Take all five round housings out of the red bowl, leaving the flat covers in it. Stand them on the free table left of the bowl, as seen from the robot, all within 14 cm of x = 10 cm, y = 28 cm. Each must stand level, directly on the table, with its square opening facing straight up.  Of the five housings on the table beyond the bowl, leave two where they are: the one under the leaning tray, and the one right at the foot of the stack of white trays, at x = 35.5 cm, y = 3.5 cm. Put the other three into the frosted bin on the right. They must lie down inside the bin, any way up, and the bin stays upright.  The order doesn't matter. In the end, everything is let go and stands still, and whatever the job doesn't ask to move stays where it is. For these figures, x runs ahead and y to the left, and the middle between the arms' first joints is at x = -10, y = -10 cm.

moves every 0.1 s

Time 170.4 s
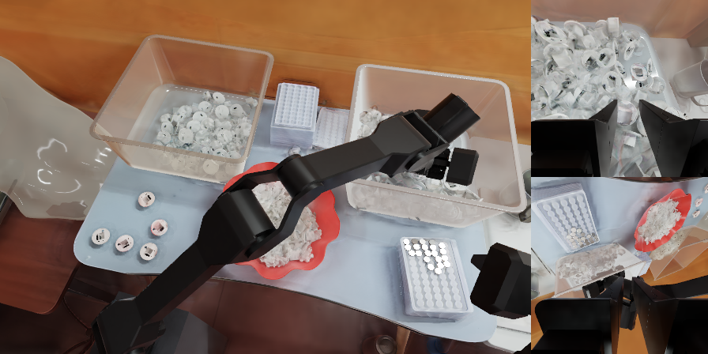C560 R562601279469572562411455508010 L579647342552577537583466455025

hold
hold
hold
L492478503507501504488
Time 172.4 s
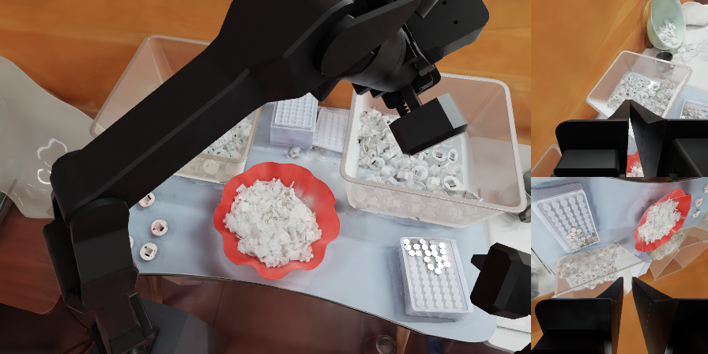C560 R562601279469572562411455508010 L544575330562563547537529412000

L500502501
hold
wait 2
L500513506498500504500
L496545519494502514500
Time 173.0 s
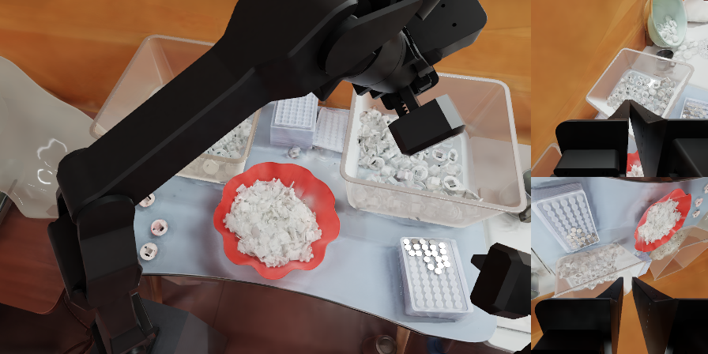C560 R562601279469572562411455508010 L544579332559566546536529412000

L488585534487505526500
L474616540479508533500
L458627535472510533500
L446622524468509529500
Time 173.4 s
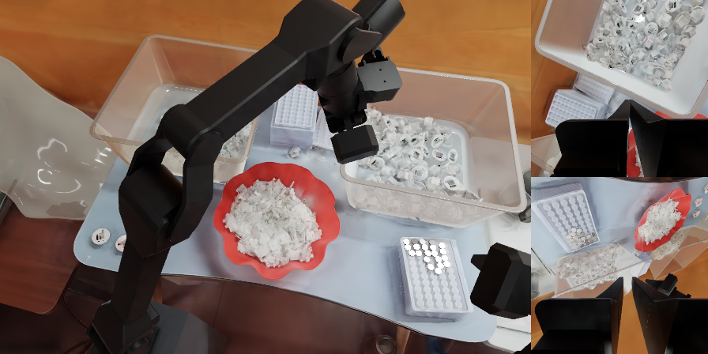C560 R562601279469572562411455508010 L530623345528595515517511402000

L443605512467508522500
L451578501471506514500
L470545497481504507500
L489516498492502502500
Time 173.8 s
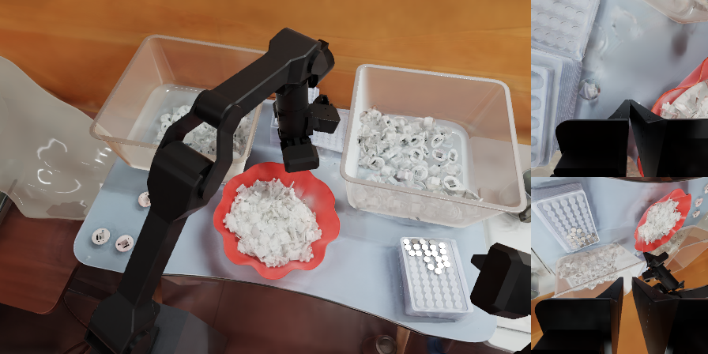C560 R562601279469572562411455508010 L513650346510598480511479403000

L498503500
hold
hold
hold
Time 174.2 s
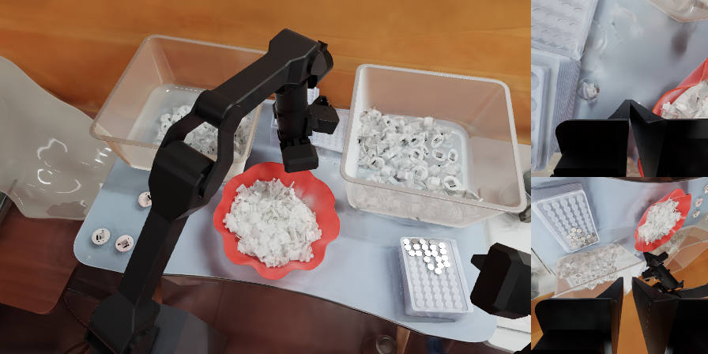C560 R562601279469572562411455508010 L513651346510597480511479403000

hold
L499500499500499501500
L498501497
L496502498500499502500
L496502498
L496502498500499503500
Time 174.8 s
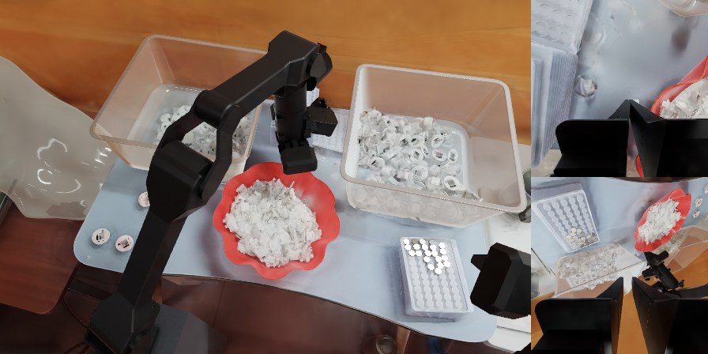C560 R562601279469572562411455508010 L512651345508598480512479403000

L496502497499499503500
L496502498
L496503498500500502500
L496503498500500503500
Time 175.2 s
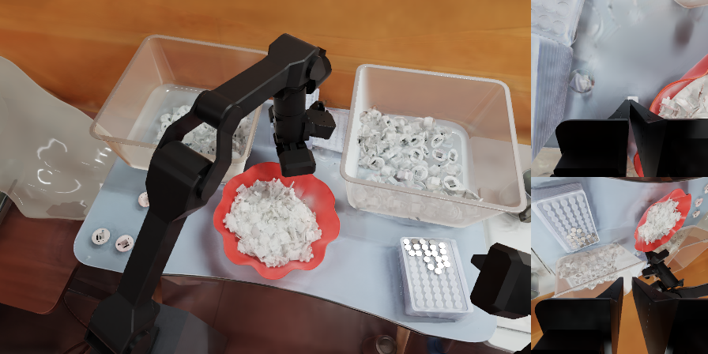C560 R562601279469572562411455508010 L511652344506598479513478403000

L496502498500499503500
L496502497499499503500
L496502498
L498502499
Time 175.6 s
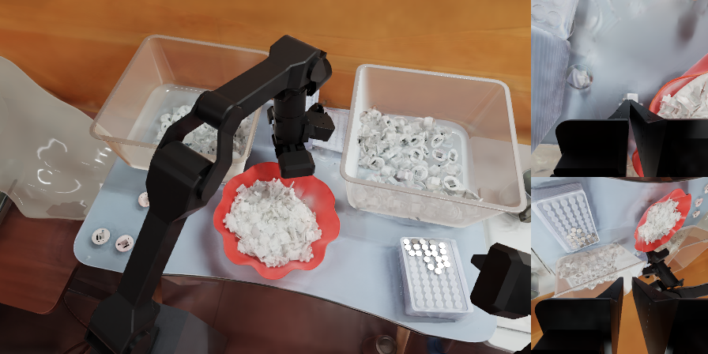C560 R562601279469572562411455508010 L509653343503598479514478403000

L499504499
L499505499
L499504499
L500500500
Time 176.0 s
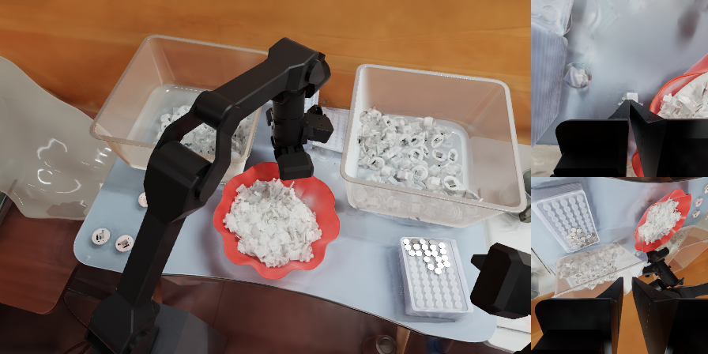C560 R562601279469572562411455508010 L509653343503598479514479403000

L500500500
hold
hold
hold
L498501501502501501500
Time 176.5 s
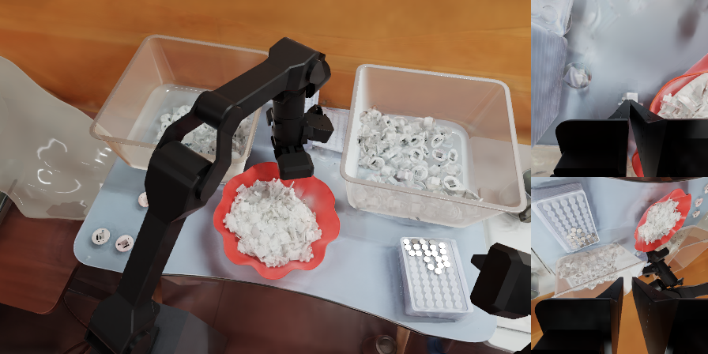C560 R562601279469572562411455508010 L509653343503598479514479403000

L496501503504501502500
L497501503503501501500
L498501503503501501500
L498502504503501501500
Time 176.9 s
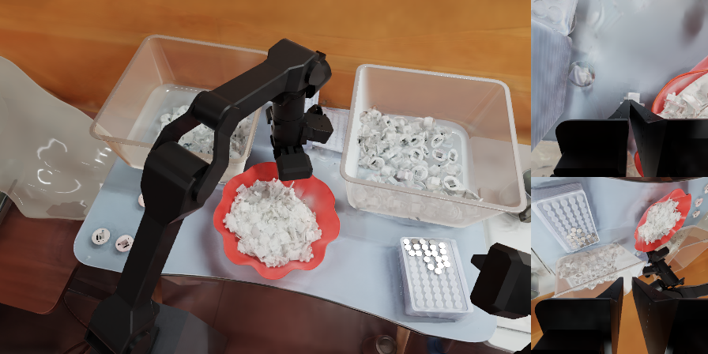C560 R562601279469572562411455508010 L508653344502599483513483402000

L498502504
L499502504502501501500
L499502504502501501500
L499502505503501501500
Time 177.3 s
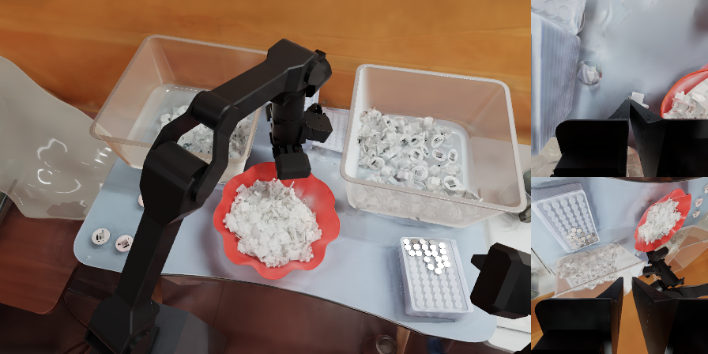C560 R562601279469572562411455508010 L508654346500599487512487402000

L500503504
L501504504502501501500
L501505504503501500500
L501506504503501500500
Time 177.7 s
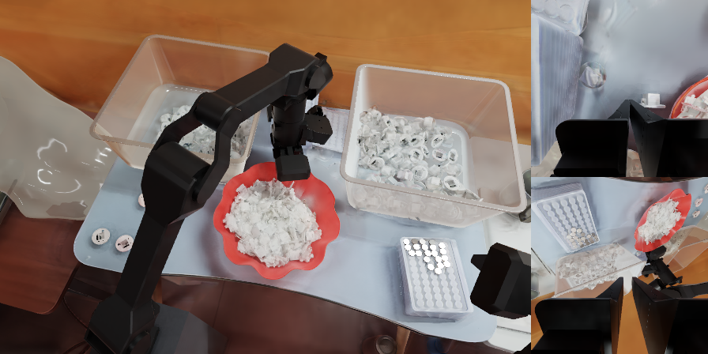C560 R562601279469572562411455508010 L508656347499600490511490401000

L502506504502501501500
L502505503502501501500
L501503502
L500503501
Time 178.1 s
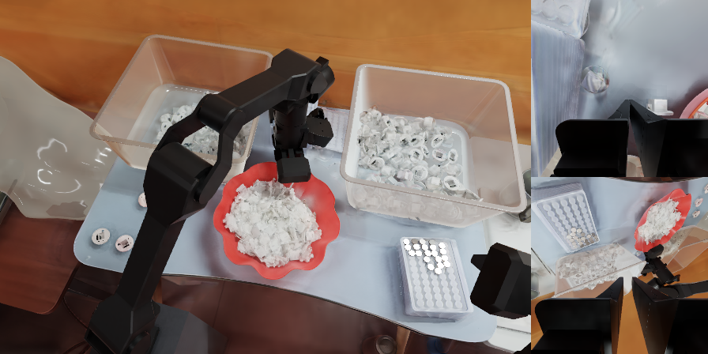C560 R562601279469572562411455508010 L509658348498600492510492401000

L500503501
L499504500
L500500500
L500500500
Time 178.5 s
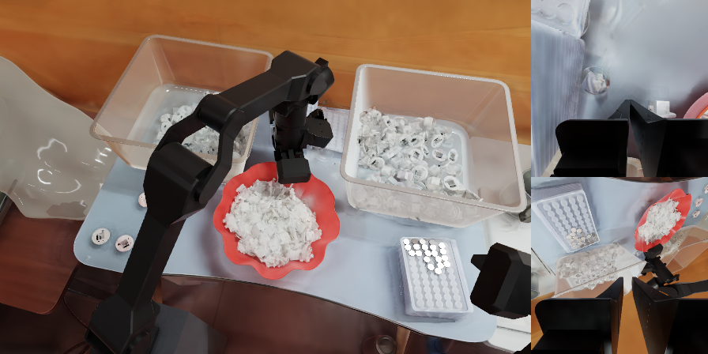C560 R562601279469572562411455508010 L509659348499600492510492401000

hold
hold
hold
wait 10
L501493500498502500500
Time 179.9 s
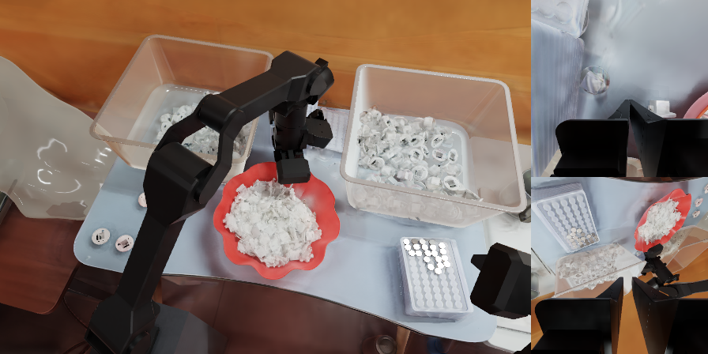C560 R562601279469572562411455508010 L509659349499600492509492401000

L502487500496504499500
L502483500495506499500
L502483499495506498500
L503485492497503499500
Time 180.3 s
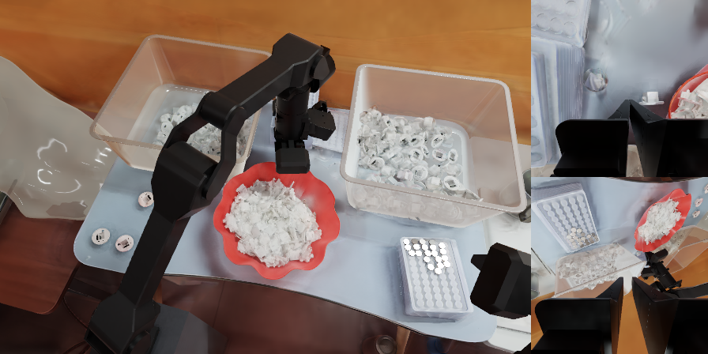C560 R562601279469572562411455508010 L509652348499599486502486401000

L503487486
L502493489
L501497497
hold
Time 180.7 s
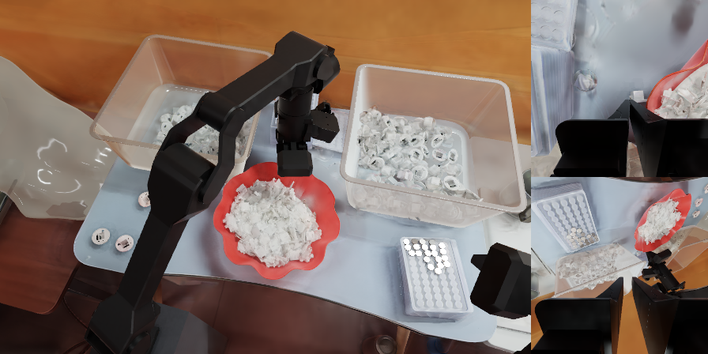C560 R562601279469572562411455508010 L510650345499599485502485401000

hold
hold
hold
L501492499500501497500
L503484497500502495500
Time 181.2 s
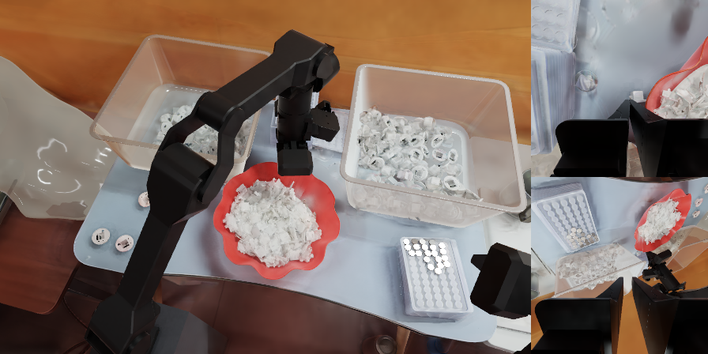C560 R562601279469572562411455508010 L510648345501599485501485401000

L504480495500503493500
L503480496500504493500
L503488496499503496500
L501497495
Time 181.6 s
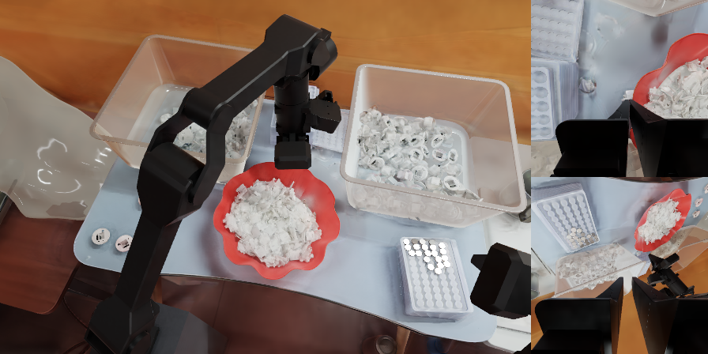C560 R562601279469572562411455508010 L511642343508598484496484401000

L501500493500500500530
L501502492499500500530
L502501492499500499540
L501501491499500499532
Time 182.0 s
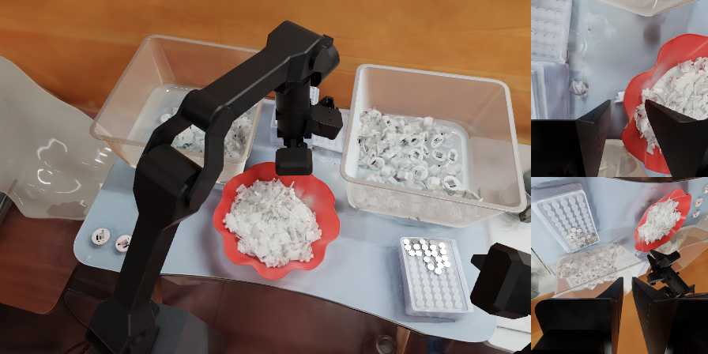C560 R562601279469572562411455508010 L512643340508598483496483402049

L501500490499500499540
L501501490499500499529
L500502490497500499514
L497503491494499498500
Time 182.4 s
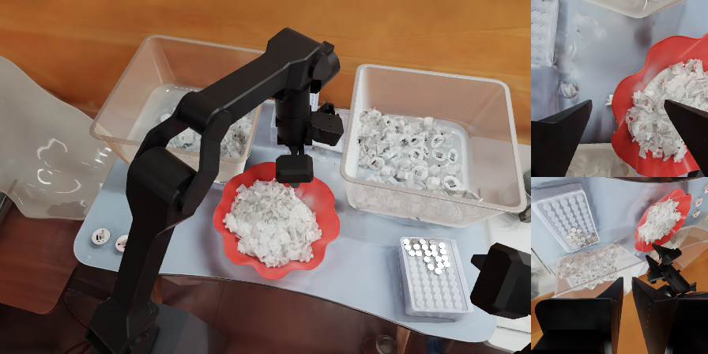C560 R562601279469572562411455508010 L512643336510598480496481402085

L496504493493499498500
L497503495494499499500
L498502495495499499500
L498503495495499498500
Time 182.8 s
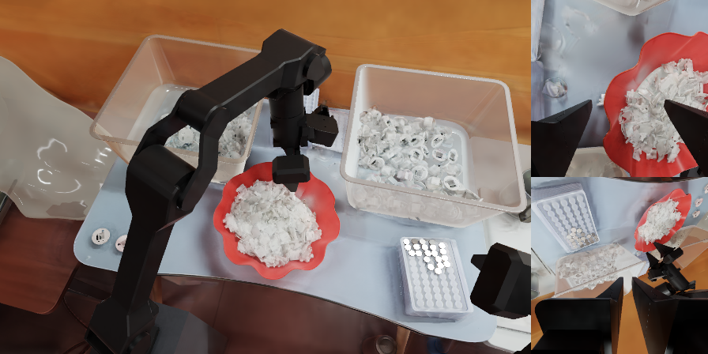C560 R562601279469572562411455508010 L511644334512595472498472404085

L497503495495499498500
L496503495495500499500
L498502495496500499500
L498502496
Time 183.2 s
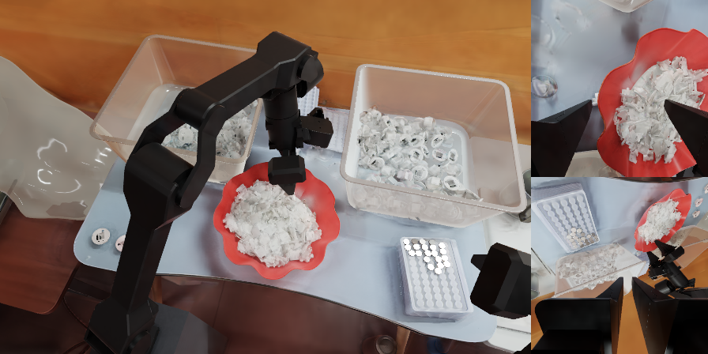C560 R562601279469572562411455508010 L510645333514594468498468405085

L498502497497499499500
L498502497496499499500
L498501496496499499500
L498502496496500499500
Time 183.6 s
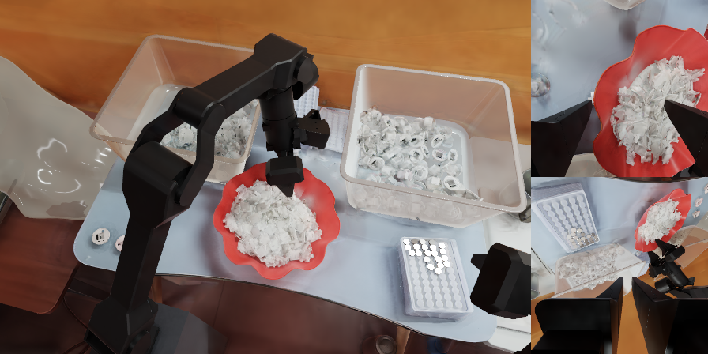C560 R562601279469572562411455508010 L509646331516592463499463407085

L498502496496500499500
L498502496497499499500
L498502496497499499500
L499502496497499499500
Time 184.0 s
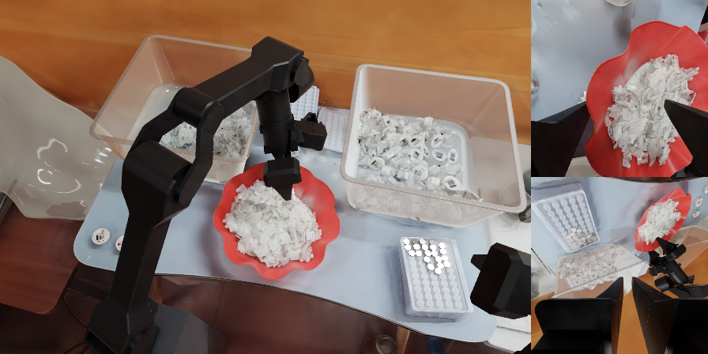C560 R562601279469572562411455508010 L508646330517590459499459409085

L498502496496500499500
L499502497497500500500
hold
hold
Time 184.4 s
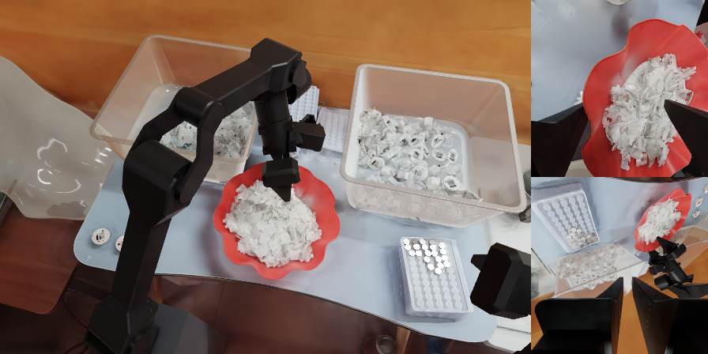C560 R562601279469572562411455508010 L508647329518588457499456410085

hold
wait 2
L500502499
L500502498
L500503498
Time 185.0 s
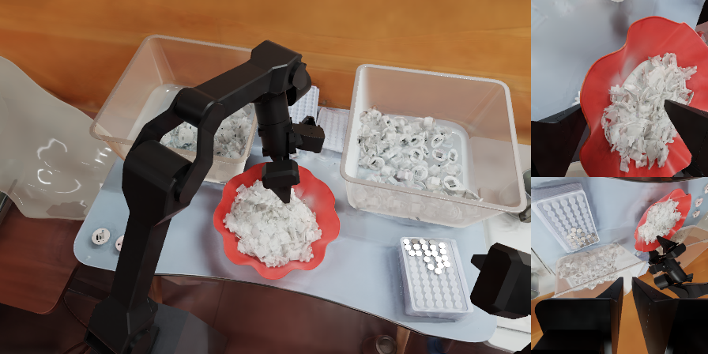C560 R562601279469572562411455508010 L508648328517588456499456410085

L501503498
L501503498
L500500500
L500500500
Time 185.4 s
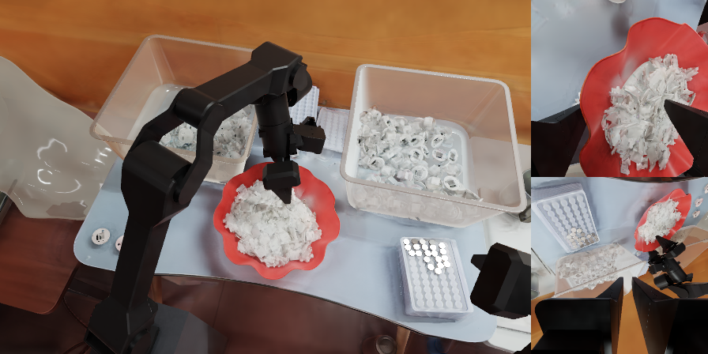C560 R562601279469572562411455508010 L508648328518588457499456410085

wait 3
L500502501
L499503502
L500503503501500500500
L500503504502500501500
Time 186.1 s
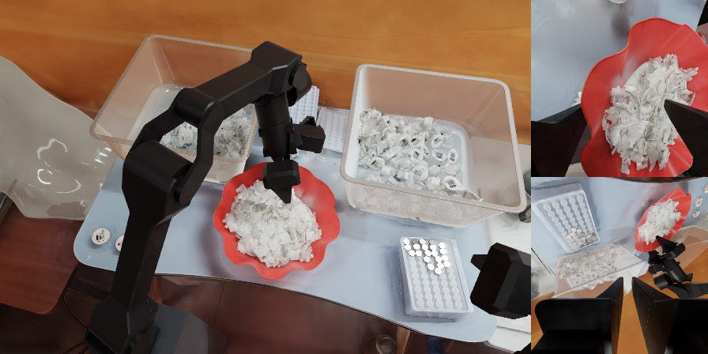C560 R562601279469572562411455508010 L508648329518588457499456410085

L499502504502500502500
L499502505502500503500
L499503505502499503500
L499502505503499503500
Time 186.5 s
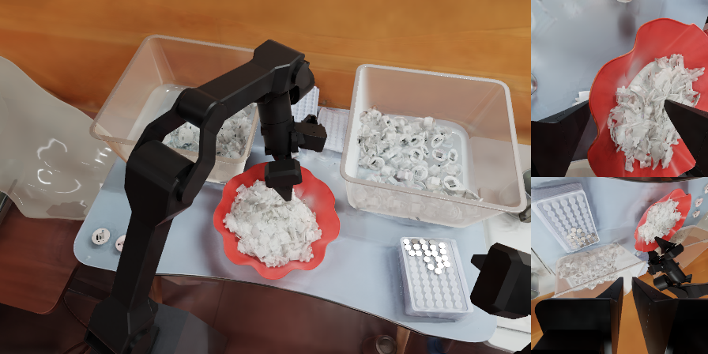C560 R562601279469572562411455508010 L508648330516590460500459409085

L500503504502500503500
L500503505502500503500
L501502505502500502500
L501502505502500502500
